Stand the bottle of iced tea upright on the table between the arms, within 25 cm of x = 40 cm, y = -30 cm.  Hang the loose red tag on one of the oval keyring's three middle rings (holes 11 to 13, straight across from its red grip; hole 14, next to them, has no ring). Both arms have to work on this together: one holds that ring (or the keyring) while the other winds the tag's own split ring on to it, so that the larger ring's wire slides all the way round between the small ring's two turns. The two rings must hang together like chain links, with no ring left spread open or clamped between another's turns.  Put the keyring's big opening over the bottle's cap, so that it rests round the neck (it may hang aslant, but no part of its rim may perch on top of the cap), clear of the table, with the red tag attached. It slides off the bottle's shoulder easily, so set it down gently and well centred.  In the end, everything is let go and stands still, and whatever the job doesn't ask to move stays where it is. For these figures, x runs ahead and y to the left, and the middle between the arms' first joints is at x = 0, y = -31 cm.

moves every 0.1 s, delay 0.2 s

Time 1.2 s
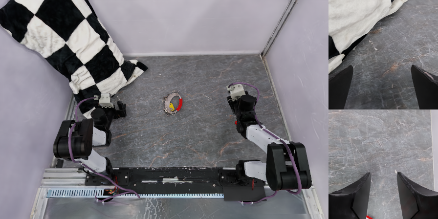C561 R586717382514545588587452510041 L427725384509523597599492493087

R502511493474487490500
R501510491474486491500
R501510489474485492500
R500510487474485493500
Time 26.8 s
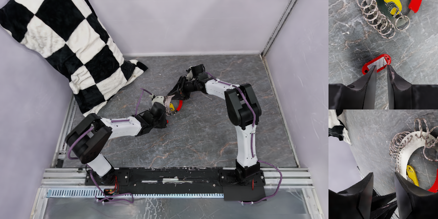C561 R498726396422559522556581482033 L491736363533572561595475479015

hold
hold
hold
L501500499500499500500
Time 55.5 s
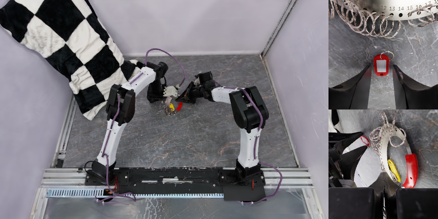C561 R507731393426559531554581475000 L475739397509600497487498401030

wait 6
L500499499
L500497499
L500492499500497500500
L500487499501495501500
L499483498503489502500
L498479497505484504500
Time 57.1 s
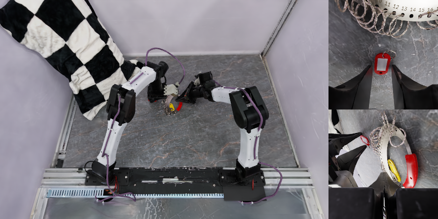C561 R507731393426559531554581475000 L474739397506600499501499400028

L498475501516472504500
L498473503518471503500
L500473504519471502500
L501473504520471501500
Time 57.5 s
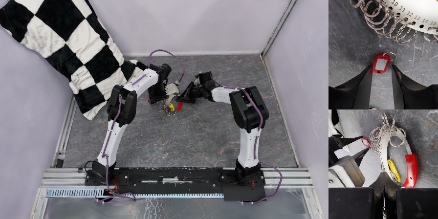C561 R507731393426559531554581475000 L473739395498600507523507403028

L502473504521471499500
L503473505521471498500
L504473505522471497500
L505474506522472496500
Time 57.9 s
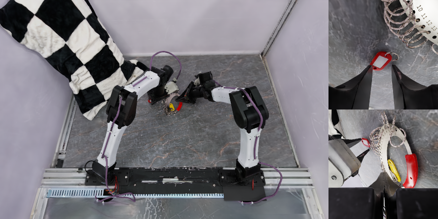C561 R507731393426559531554581475000 L473738394491598516546519413028

L505474506523472496500
L507474506524472495500
L507475507524472494500
L508476507524472492500
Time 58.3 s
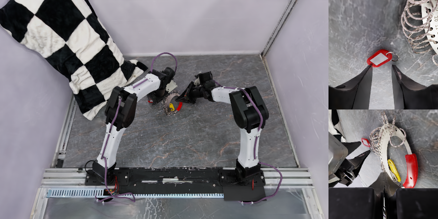C561 R507731393426559531554581475000 L473738394485595526565529429028

L508477508525473491500
L508477509525473490500
L509478509526473489500
L510479509526474488500
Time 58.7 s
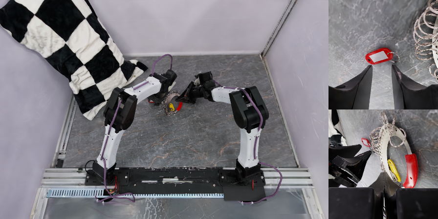C561 R507731393426559531554581475000 L474737393480591536579537451028

L510480509526474488500
L510480510526474487500
L510481510526475487500
L509481510525476487500
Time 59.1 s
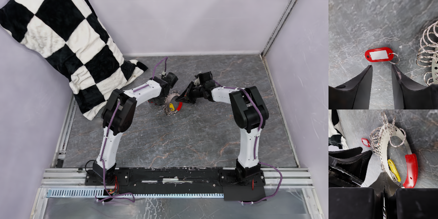C561 R507731393426559531554581475000 L475736393476586545589538475028

L508482509522480488500
L507482509519484489500
L505482508515489492500
L503483507512492494500
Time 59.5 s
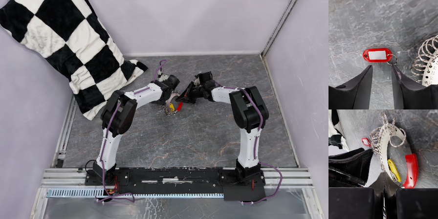C561 R507731393426559531554581475000 L477736394473580553594534498027

L502483506510494496500
L501483505509496497500
L501483504509497498500
L500483504508498498500
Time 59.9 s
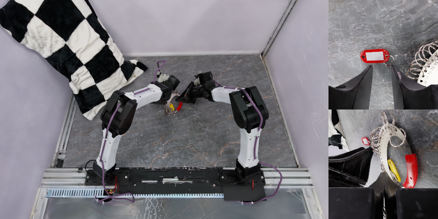C561 R507731393426559531554581475000 L477736394473579555595529505027

L500483504506498499500
L500485505505499499500
L500489504503499500500
L500494503
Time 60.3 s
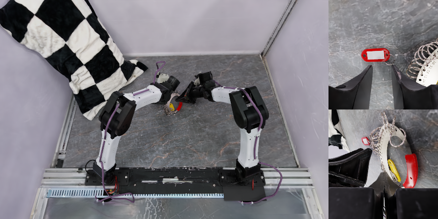C561 R507731393426559531554581475000 L478734395473576559596528508027

hold
hold
hold
L502501503501500497508
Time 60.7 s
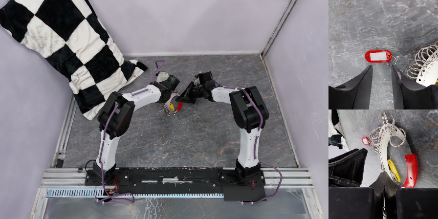C561 R507731393426559531554581475000 L477732395472575560596527510027

L503503504502499493508
L504506505503499491506
L504509505504498488500
L504509502502499490500
L502510502501499492500
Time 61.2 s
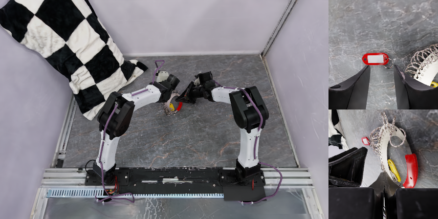C561 R507731393426559531554581475000 L479732397475574563596524511035

L502510502500500494500
L500511500499500495500
L499512498498500496500
L498511498498500497500
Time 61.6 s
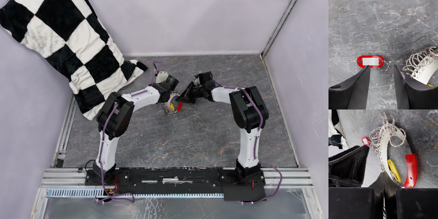C561 R507731393426559531554581475000 L480733398478573565597519513035

L498510498498500497500
L497510498497500498500
L497510497497500498500
L497510497497500498500
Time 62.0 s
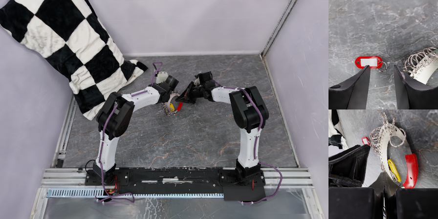C561 R507731393426559531554581475000 L480733398478573565598517513035

L497510497497500498500
L498508498
L500504499
L502502500
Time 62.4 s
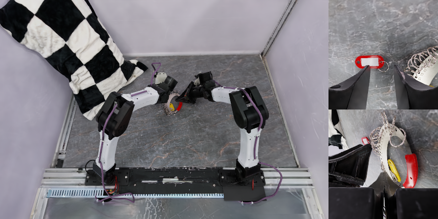C561 R507731393426559531554581475000 L479735397479574564598516513035

hold
hold
hold
hold
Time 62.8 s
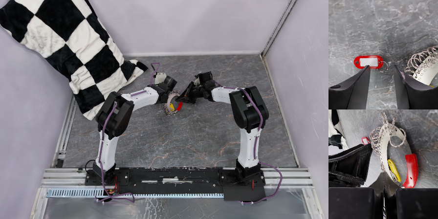C561 R507731393426559531554581475000 L479736397480575563598515513035

L499501499
L498501500
L496502500
L494502500
L494501500
L494500500
L494499500
L495499500
L495499499
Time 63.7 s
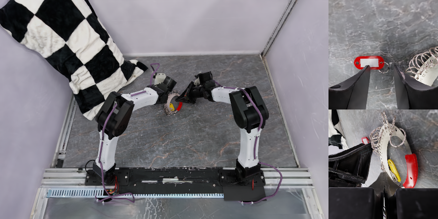C561 R507731393426559531554581475000 L479736397480575563598515513035

L495499499
L495499499
L495499499
L496499499
L497499499
L499499498
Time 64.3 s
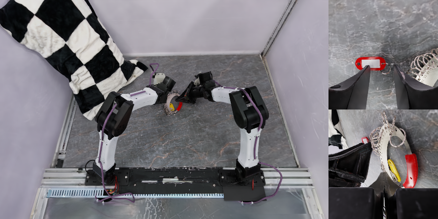C561 R507731393426559531554581475000 L478736398480575564598514513035

L500499498
hold
hold
hold
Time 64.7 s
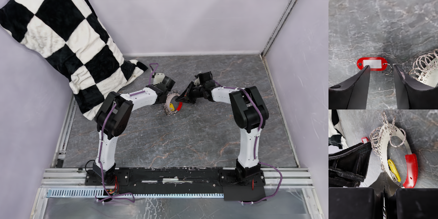C561 R507731393426559531554581475000 L477736397480575563598515513035

L499499499
L499499499
L498499499
L497499499
L496498500
L496498501
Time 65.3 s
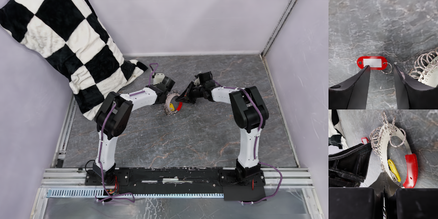C561 R507731393426559531554581475000 L477736397480575563598516512035

L496496502
L496495503
L497495503
L498495503
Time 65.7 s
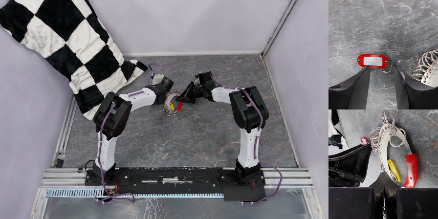C561 R507731393426559531554581475000 L476736396480576562598516512035

L499496502
L499497502
L499498502
L500498502
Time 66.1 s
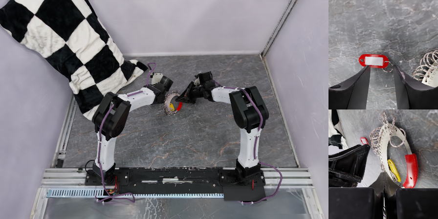C561 R507731393426559531554581475000 L475735396480575563598516512035

L500498502
L500498503
L500498502
L500499502
L501499502
L501499502
L501499502
L501499502
L501500502
L501500501501500500509
L501501500501500500509
L501503500501500500507
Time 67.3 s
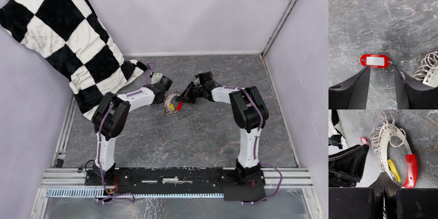C561 R507731393426559531554581475000 L475735396480575563598516512036

L501505500
L501505500
L501505500
L501504500
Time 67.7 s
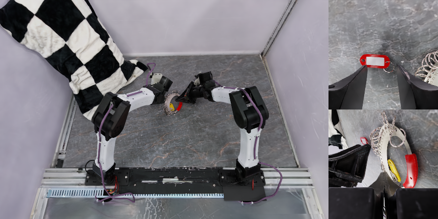C561 R507731393426559531554581475000 L475735396480575563598516513044

L501504500
L501503500
L501503500
L501503500
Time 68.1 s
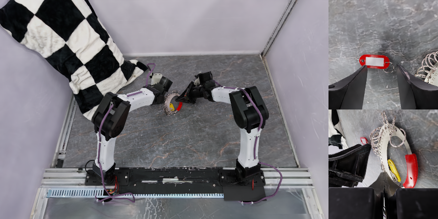C561 R507731393426559531554581475000 L475736396480575563598515513044

L501503500
L500503499
L500503499
L500503499
L499503499
L499503500
L499503500
L499503500
L498503500
L497504500
L496504499
L495504499
L495503499
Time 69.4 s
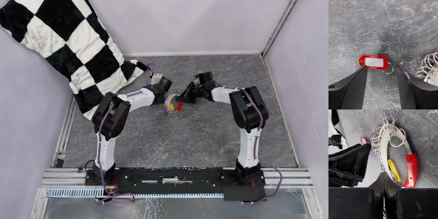C561 R507731393426559531554581475000 L475736397480575564598515513044

L494502499
L491500497
L490498497
L488496496
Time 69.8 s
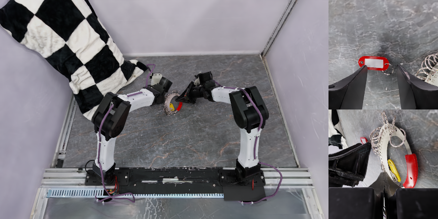C561 R507731393426559531554581475000 L475736397480574565598515513044

L486494495
L485492495
L485490495
L487489495
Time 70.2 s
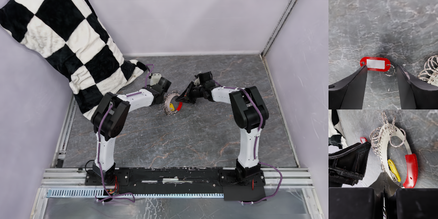C561 R507731393426559531554581475000 L473736397480574565598515513044

L488488494
L490489494
L491489494
L494489496
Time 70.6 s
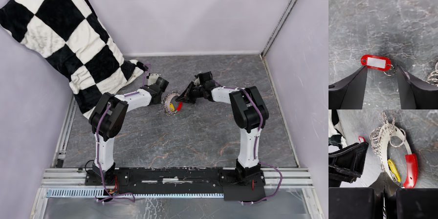C561 R507731393426559531554581475000 L470736396478574564598517514044

L497489497
L499489498500502498500
L500489498500502497500
L500489498500502497500
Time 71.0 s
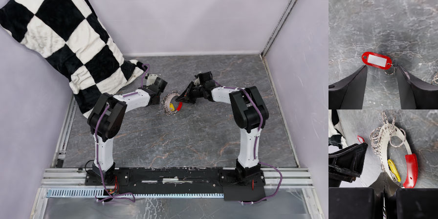C561 R507731393426559531554581475000 L468736396478574563597518514044

L500489499500502497500
L500489500
L500493499
L500499498
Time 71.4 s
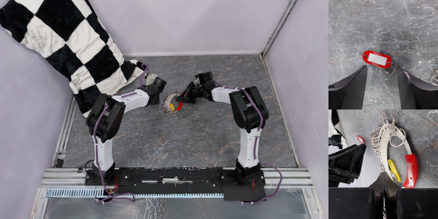C561 R507731393426559531554581475000 L468734395479574564598516513044

L500503497
L499504498
L499503498
L500503499
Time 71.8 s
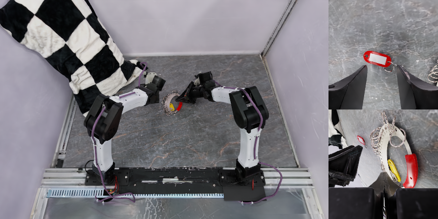C561 R507731393426559531554581475000 L468732396481574564598514512044

L500502500
L500502500
L500502500
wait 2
L499501500498501501490
L499501500496504502490
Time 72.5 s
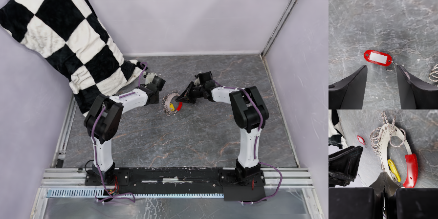C561 R507731393426559531554581475000 L468732395481575564598515512044

L497499500493509504493
L497497501490513505500
L497494503488518506500
L498493504487521506500
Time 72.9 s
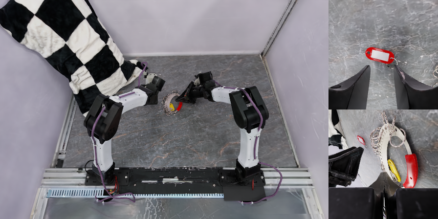C561 R507731393426559531554581475000 L467733394481577561598518507034

L497496501485523506500
L497499499484525506500
L497501497483526506500
L497500497484526505500
